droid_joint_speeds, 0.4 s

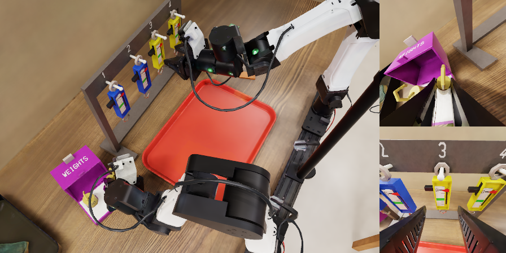R joints 36 94 56 20 32 9, 437 -42 238, 96 5 -26, 5 -100 1, 57. L joints 15 109 36 40 23 43, 432 300 61, 86 -17 -48, -39 -82 -41, 24. Camera 110 415 794, 26 -44 -86, -86 -51 0

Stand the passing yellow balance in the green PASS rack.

[0.00, 0.00, 0.00, 0.00, -0.01, 0.01, 0.38, 0.06, 0.07, 0.01, 0.04, 0.06, 0.03, 0.78]
